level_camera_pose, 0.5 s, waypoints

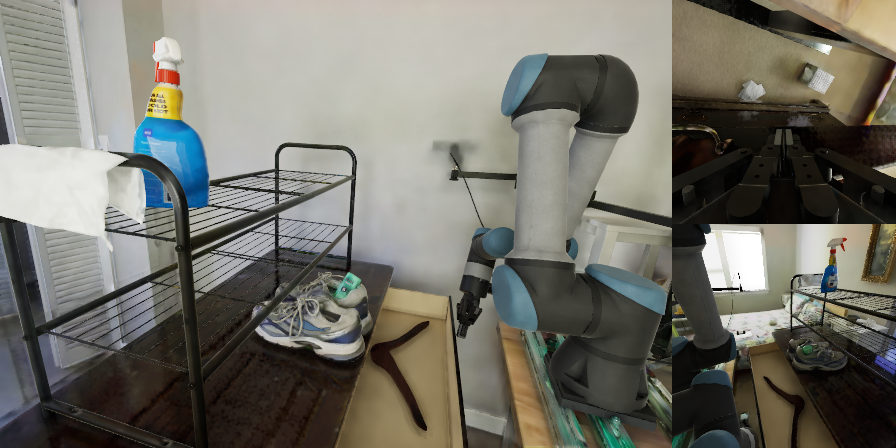R 384 519 812, -28 87 -40, -1 -42 -91, 1. Camera 447, 1 26 96, 100 -5 0
R596630453472587460499458409001

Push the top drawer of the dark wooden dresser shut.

R593632454471587460498457410000
